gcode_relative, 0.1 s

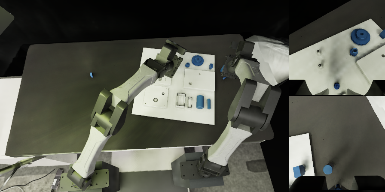R 412 -436 29, 45 -20 -87, -41 -91 0, 10. L 460 -163 51, 53 -48 -70, -67 -74 0, 36. Camera -20 -8 877, 40 -2 -92, -9 -100 -1

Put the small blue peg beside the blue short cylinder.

T1 G91 G1 X0.0 Y0.0 Z0.0 A0.0 B0.0 C0.0 S0.0
T2 G91 G1 X1.5 Y-2.3 Z-2.4 A0.0 B0.0 C0.0 S36.1
